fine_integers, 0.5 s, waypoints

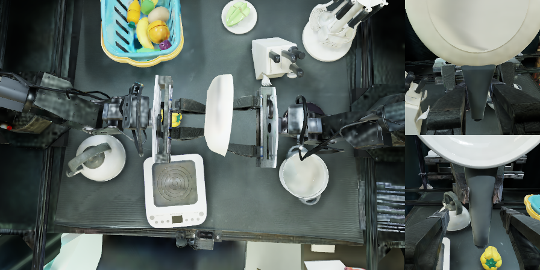R -53 -5 221, -2 99 10, 100 2 0, 55. L -48 -4 249, 0 -100 3, -100 0 -1, 22. Camera -119 21 706, 10 0 -99, 4 -100 0
-5264,-483,22126,-11197,-11434,-12459,5473,-4778,-427,24935,11820,-12011,12314,2158

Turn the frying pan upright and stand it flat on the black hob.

-4972,-366,21963,-11291,-11429,-12469,5532,-4771,-428,24935,11816,-12015,12310,639
